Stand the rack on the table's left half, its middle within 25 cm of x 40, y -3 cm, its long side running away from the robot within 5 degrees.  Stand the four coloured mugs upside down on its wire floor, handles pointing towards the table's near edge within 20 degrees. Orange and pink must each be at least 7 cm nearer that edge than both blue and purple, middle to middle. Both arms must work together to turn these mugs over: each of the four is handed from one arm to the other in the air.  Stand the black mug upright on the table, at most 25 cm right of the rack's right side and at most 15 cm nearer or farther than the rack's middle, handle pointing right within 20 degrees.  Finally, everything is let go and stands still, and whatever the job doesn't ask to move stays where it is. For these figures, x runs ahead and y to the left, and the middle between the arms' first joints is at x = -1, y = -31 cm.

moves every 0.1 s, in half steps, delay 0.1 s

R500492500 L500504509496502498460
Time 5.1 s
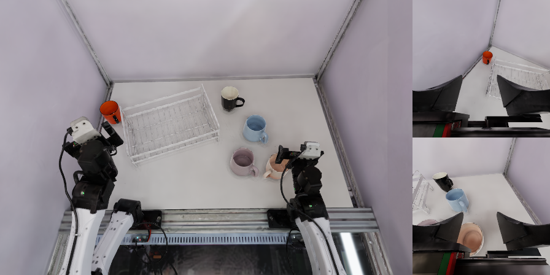C559 R578703359509506599600504491088 L401663352447513584584495554088

R500486500 L498510517495502497460
R500466500 L496520540485506495469
R500444500 L497528561479508492500
R494422504503500499500 L498532580475514488500
R485404508504498500500 L503524589477518484500
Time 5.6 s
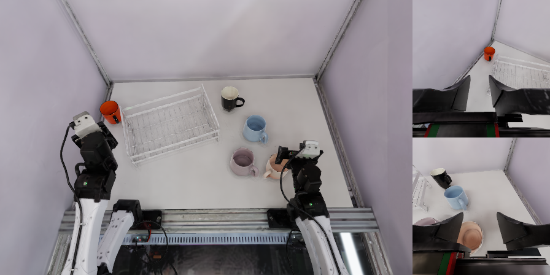C559 R578704359509510599600503491088 L399669357446524581583500555047

R482414509 L506506577486518484500
R470430516500496500500 L506500577489516486500
R462442523496498500500 L506500579489516486500
R457444528493498501500 L501498574491514487500
R448448537490498502460 L497502579487512487500
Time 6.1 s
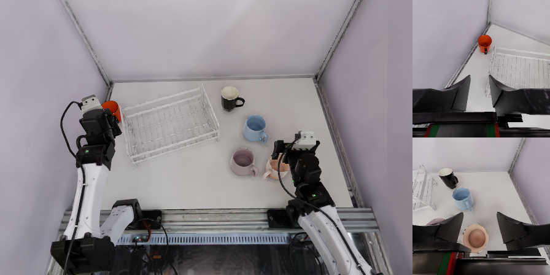C559 R571697362502518598600499498088 L399678371456545578588503548047

R444446541491500504460 L499506578485514486500
R438446545493498505469 L498500577487514487500
R429450548492496507500 L495504578486514488500
R429452549490498506500 L496512576481514488500
R427452549489498508500 L495514573479514489500
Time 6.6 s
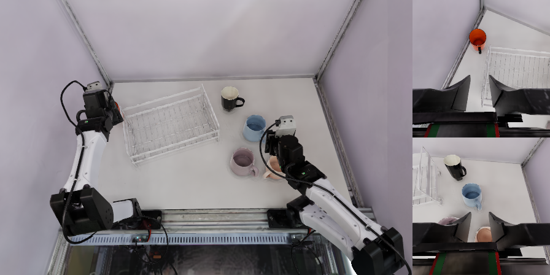C559 R557697369497536593600494505046 L398686388466562571591502541047

R422454549487496507500 L494516575477514488500
R423466547483496507500 L492518574477514488500
R425466543483496507500 L493520572477514488500
R420470545479494505500 L494526562479514489500
R415474541478492505500 L496530549480512490500
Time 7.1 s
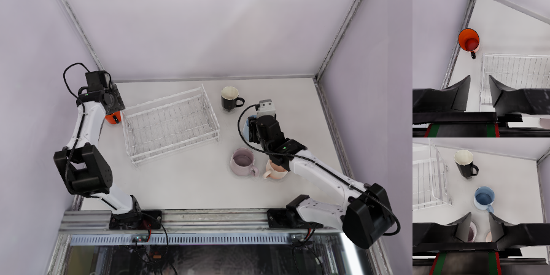C559 R543696378494549587599494510046 L397692403475575562593501536047

R413476540476490504500 L495530542482512491500
R412480537474488503500 L495520529487508494500
R413482535473488505500 L495512520493506496500
R412484534471488504500 L496508509496504498500
R437484520479492505500 L496494507
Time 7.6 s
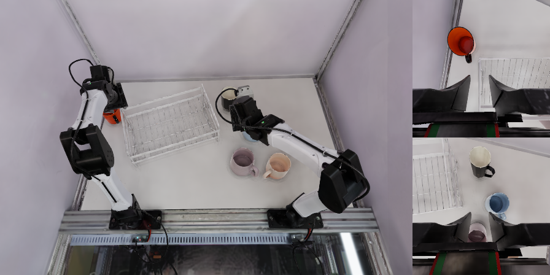C559 R526695388489564576598495519046 L397701409482583553595501531047

R436486517479492503500 L494488508
R436486517477490502500 L494482508
R424480527477490502500 L494482508504504500500
R434486521479492503500 L494482508504504500500
R450496506479492501500 L494482508
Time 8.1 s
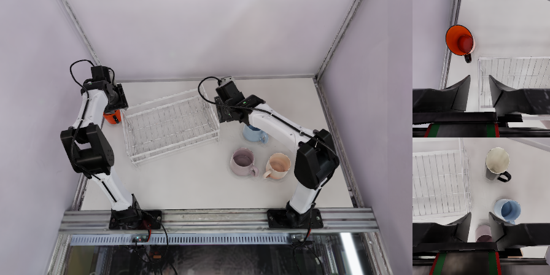C559 R513696395485574566597496525046 L397701409483583552595501530047

R462496501481494502500 L494484508
R462492504486496502500 L496490504
R465492503489496504500
R470490501491498504500
R473488500491498504500
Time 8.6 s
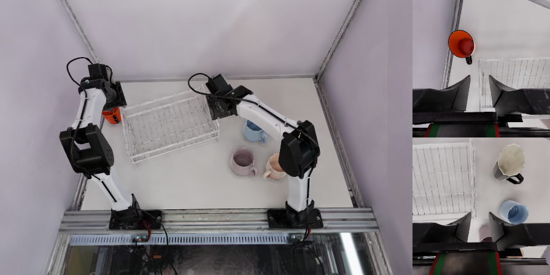C559 R508699397485580558596497529046 L396699410483582554596500529047

R479482501496498504500
R481484502
R486490497
R484494501
R484494501500500504500
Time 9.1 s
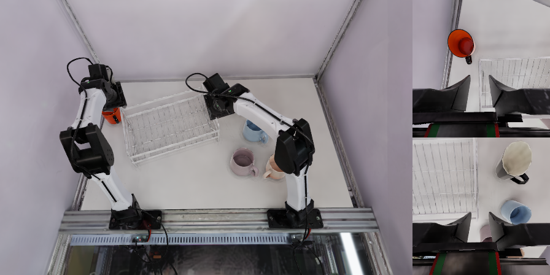C559 R506700397485582555595498530046 L396699410483583554596500529047

R484492501
R486488502
R486484502502500505500
R486482502502500505500
R486482502502500505500
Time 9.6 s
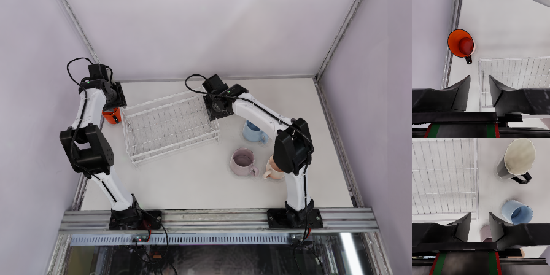C559 R505701397484582555595498530046 L396699410483583554596500529047

R490484502
R497492501
hold
hold
hold
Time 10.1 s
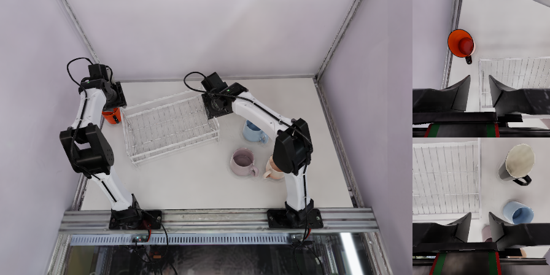C559 R504699397483581555595500530046 L396699410483583554596500529047

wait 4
R500506500 L499508497
R500514500 L498516495
R500532500 L499532493500498500500
R501546498 L500546491
R501556498 L500550491
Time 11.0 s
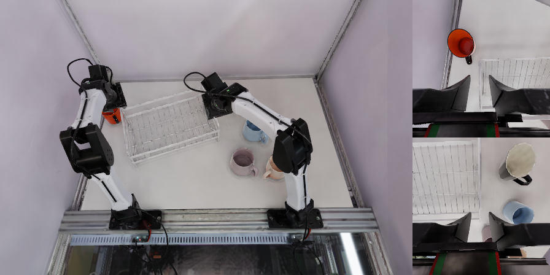C559 R504700397483582555595500530046 L396702410483583553596500530047

R501542498 L498530495
R496528503 L497520501506498501500
R496526503 L498516504508498502500
R498532499 L500520500506498501500
R501534498 L501520498
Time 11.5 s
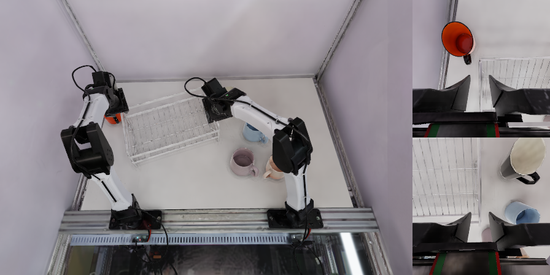C559 R504707397483582554595499530046 L396709409483583553595500530047

R499530497 L500516500
R498522499 L500510500
R499524497 L501512498
R499524497 L499514497
R502524496 L500514496
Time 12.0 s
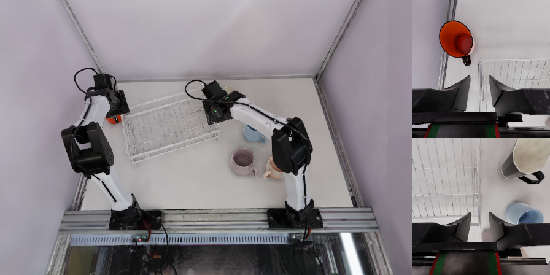C559 R504709397483582555595500530046 L396711409483583554595500530047

R502520496 L500510496
R502516496 L500506496
R502516496 L501508494
R502516496 L501504494
R503516495
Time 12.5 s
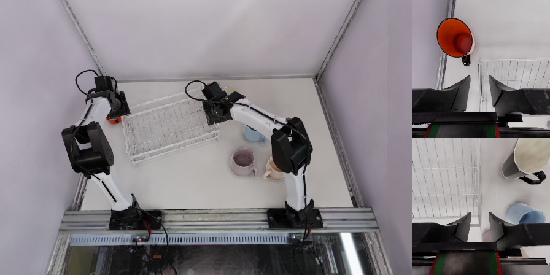C559 R504710398483582555595500530046 L396713409483583553595500530047

R503514495 L499490502
R499506497 L499490502
R497496501 L500490500
R497494501 L501492498
R498494499 L501494498
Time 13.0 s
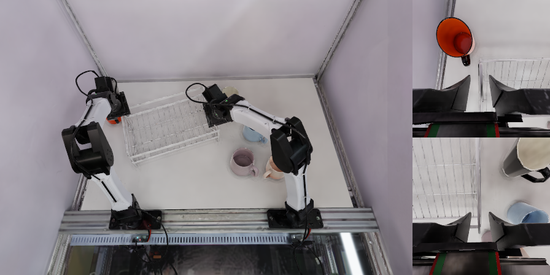C559 R504712397483582555595500530046 L396713409483582554595500530047

R501496498
R501496498
R503496499 L501504498
R503494499 L501504498
R503496499 L501504498
R503496499
R503496499
R503496499500498500460 L501502498498500499460
R502494501500498500460 L501502498498500499460
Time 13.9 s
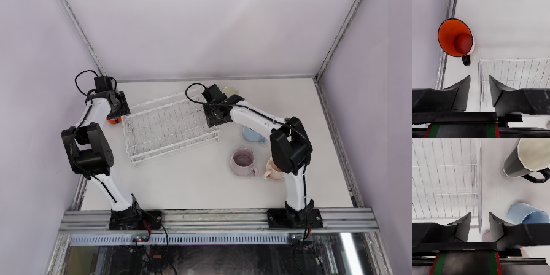C559 R504712397483582555595500530040 L396712409483582555595500531041

R500494500502498501466 L501502498498500499466
R500494500502498501493 L500502500498500499492
R502494501502500501494 L500502500498500499492
R502494501501500503494 L500502500498500499492
R502490501 L500496500
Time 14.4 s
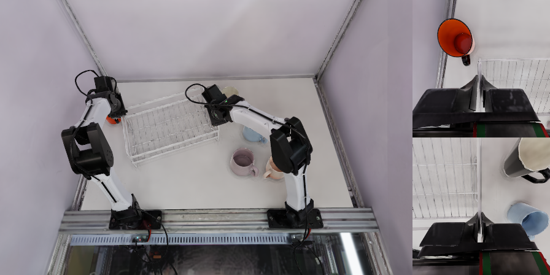C559 R504712397483582555595499531006 L396712409483582555595500530009

R500488500 L500490500500498500492
R498476499 L500478500
R498462499 L501466498
R503452504499496502495 L504456487500494500492
R505444507499492502495 L506446479503490499492
R513444518501484503495 L514444458506480501492
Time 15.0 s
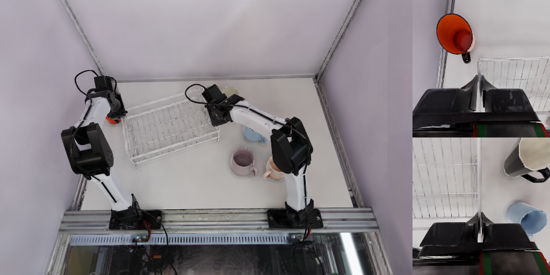C559 R504711395483583553594498533005 L397712406483585550595501530008

R522448529504478506495 L519444438511472501492
R526454537505472507495 L528450427515466501492
R525456539507470508495 L527456424515464501493
R521458535507478508495 L521460453517470502493
R518462536506478510495 L523464458517470502493
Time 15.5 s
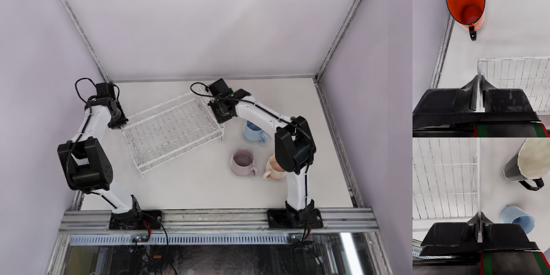C559 R509709398475584547587498549005 L401708388474586544589503546008

R515464537506478510495 L527468455519470503493
R514464536507480508496 L523470462519472503493
R510464538506478510496 L524468456518470504493
R507464539506478510496 L525466454518470504493
R505466538506480510496 L522470464518472504493
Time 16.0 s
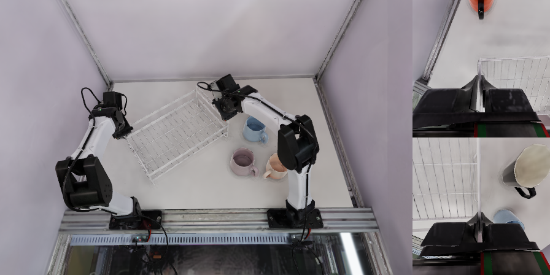C559 R512709400470584544581498559004 L406707378468586541582503557008

R501474534504480511496 L522476460515472505493
R498484530501482512496 L519484462513474506493
R497488528499482511496 L518490464511476505493
R494498526497484510496 L511498470511478505493
R488506523496488512496 L504502479510480507493
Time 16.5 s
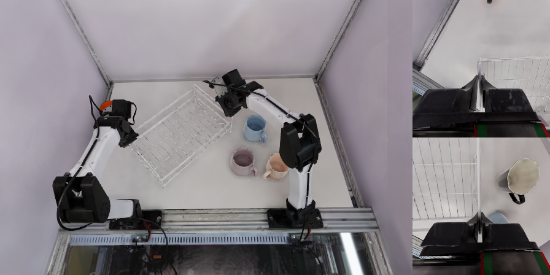C559 R515706403464583542572496569004 L413706367463584539574502567008

R487512522496490512496 L500504487510482507493
R488514521496494512496 L495504497510486507493
R488514521498496513496 L491504504510490507493
R486518520497498514496 L488504510512490508493
R486520520497500514496 L488504514511492510493
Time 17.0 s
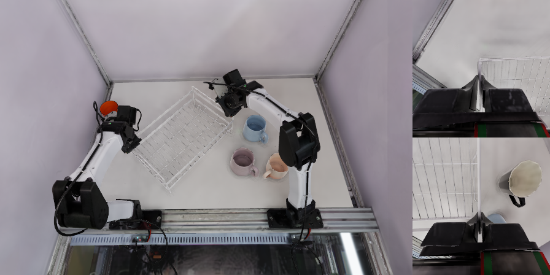C559 R515708404463584540569495572004 L414709364462585537571502570008

R484522519497500514496 L488504514511494510493
R483522521497500514496 L488502516511494510493
R485518522497500514496 L487498518511494510493
R484514519497500514496 L487492518511494510493
R487512518497502514496 L488492516511494510493
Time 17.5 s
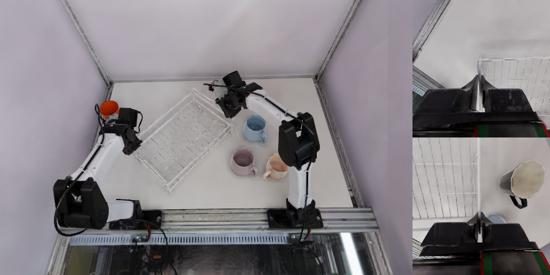C559 R515710404463584540569495573004 L414712363462585537571502570008

R487512518497502514496 L488492516509494509493
R487512518497502514496 L488492516509494509493
R488510516497502514496 L489492517510494507493
R488508514496502513496 L490492515510496507493
R493506510495502511495 L491494513508496506493
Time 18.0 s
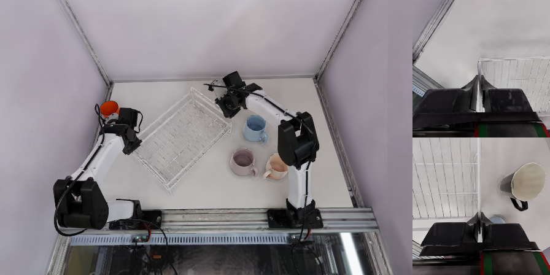C559 R514711405461583540568497573005 L414711364460584537570502571008

R497502505496504507495 L495494511507496504493
R499496502496504503495 L496494507505496503493
R500494500 L498494508
R500496500 L499494506
R500496500 L499496506
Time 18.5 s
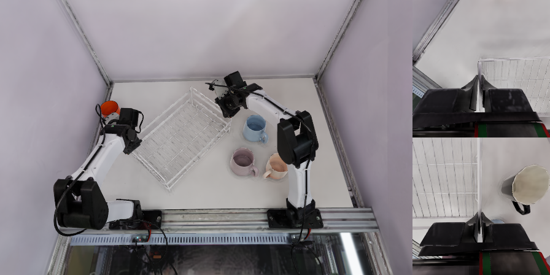C559 R513712406457582539568500574006 L413711365457582538570502572008

R500496500 L499496506
R503496499 L500496504
R504496497 L503498504
R504498496 L503498504
R504498496
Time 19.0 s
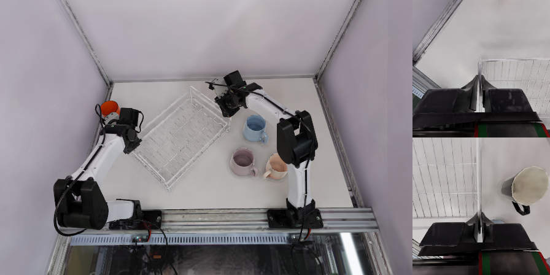C559 R513712407457581539568501573006 L413711365457581539569502572008

R504500497
R504500497
R504500497
hold
hold
R503500499500502500540 L502498501501502498539
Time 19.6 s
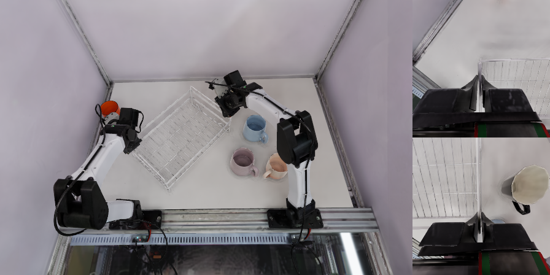C559 R513712406457582539569501573006 L413711365456581539569502573008

R503500499500502500540 L502498501501502498539
R502500501504496497534 L503498499499504497533
R494500499507488495500 L503506486491506500500
R492500498507486495500 L504510479487506500500
R494500499507488495500 L502512479487506500500
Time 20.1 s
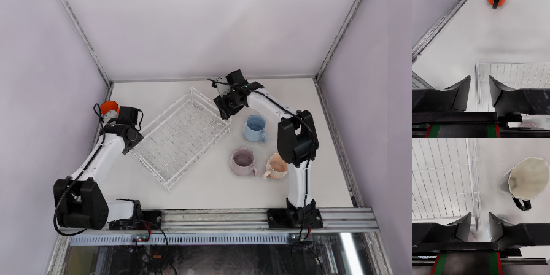C559 R515712407459582539573505568045 L413709368456579543567497574046

R497500501507488495500 L502512479487506500500
R495490502506490496500 L503502481489506499500
R495482502505492498500 L503492486491504500500
R496460503504496500500 L502468492496504500500
R498438504 L502448496
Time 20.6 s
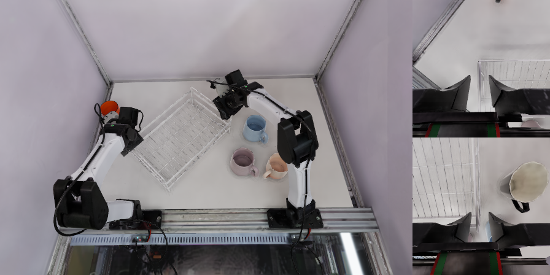C559 R514711407458582539570502572045 L413708366456581540568501573046

R498418499 L502430496
R500408496 L503422495
R503420486494506499500 L504430493491512500500
R504436478489510499500 L505444494488518501500
R505468467483522498500 L508472497482532500500
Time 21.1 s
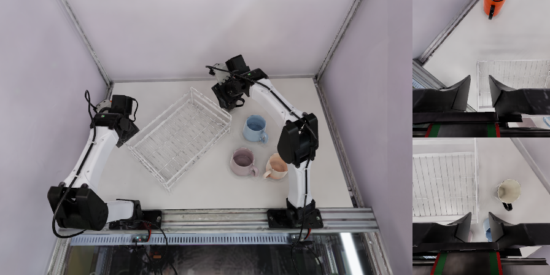C559 R513691410456578545570499572045 L413692368458579545570498571046

R503490462479534501500 L511490505479540501500
R503504459478546505500 L512502512479548501500
R502500461479554505500 L514504521482554500500
R503496462482560509500 L516502526482556500500
R504496460484564510500 L516500530485558499500
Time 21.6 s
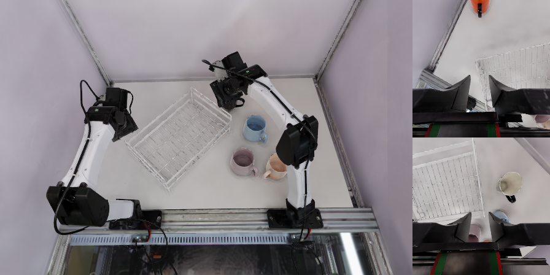C559 R511688404463581546582505556045 L414689370469583546586504551046

R507502459484566510500 L517502533487560498500
R506508461482566509500 L518506531487560498500
R508516462482566509500 L520508532487560498500
R508522462482566509500 L520508537490562497500
R511528461482568509500 L521514535490562497500
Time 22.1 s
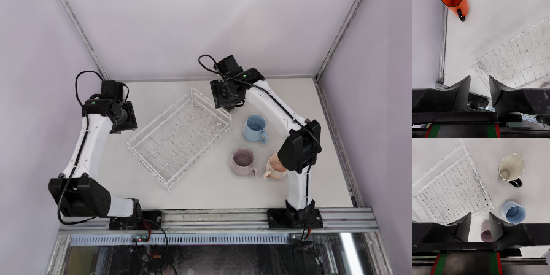C559 R509686398474582551595514527045 L416688375484587548598506521046

R510526462485568508500 L520518532488562496500
R510528462485568508500 L522522533490562497500
R510532462485570508500 L522524533489562495500
R512538462485570508500 L521530530489564495500
R512542462485570508500 L522530533489564495500
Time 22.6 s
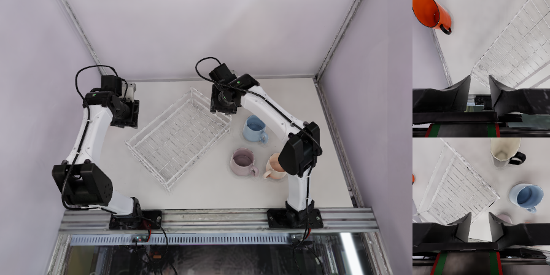C559 R507689392486584552597521492045 L418691381500590544599506487046

R515546461486572506500 L522534531489564495500
R514546462486572506500 L523538529489566495500
R515550461486572506500 L524542528489566495500
R517554461487570505500 L522544527488564492500
R520546470488556501500 L520534519492548494500
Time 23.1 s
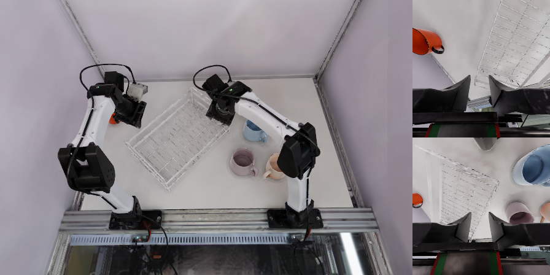C559 R505696385498588548587525458045 L421697386515593534588504452046

R521546477489546499500 L516532512493538492500
R519544485493538496500 L515530505495528493500
R521550486492532494500 L514532507496524491500
R519550485493528492500 L514534507496520491500
R521550486493522492500 L513530506496516491500
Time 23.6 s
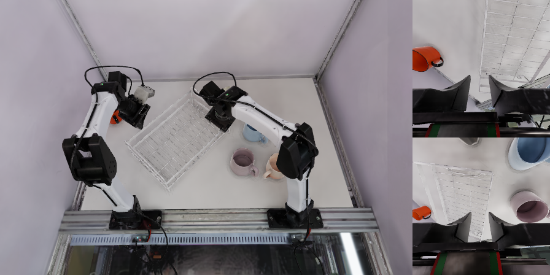C559 R505698383502589546577528443045 L422701388520594529579502439046

R521550490494518490500 L511530505496512491500
R520550492494516490500 L511532505497510492500
R515548496496514491500 L511534505497508492500
R514546498496512491500 L510534503497506492500
R514544498496510491500 L511534501496506491500
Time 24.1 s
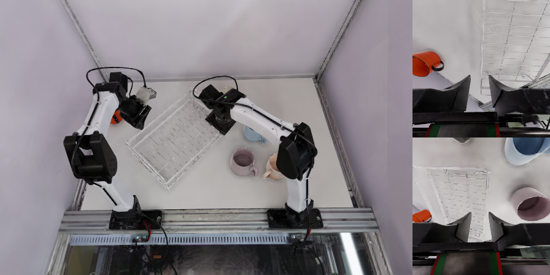C559 R505702382504590544573527437045 L422703389522593528575503434046

R513540500496510491500 L510532498496504491500
R514542498496508489500 L512528499496504491500
R517540497496508489500 L510528498496502491500
R517542497496508489500 L510526498496502491500
R514536498496506491500 L511526496496502491500
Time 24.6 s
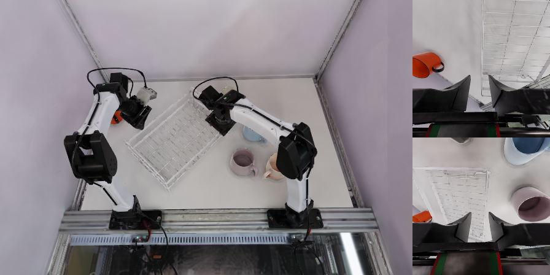C559 R505703382506590544573526436045 L422704389522593528575502434046

R509524500496504494500 L508524497495502493500
R504514502 L507514499496502494500
R502506501 L504506502
hold
hold
